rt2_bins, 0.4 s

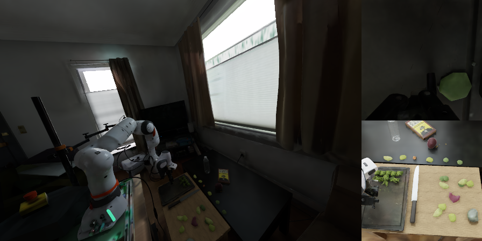R 395 284 60, -5 1 -100, -2 100 1, 42. Camera 255 -620 885, 37 90 -22, 89 -41 -18

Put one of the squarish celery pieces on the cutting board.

0 120 72 151 129 127 138 90
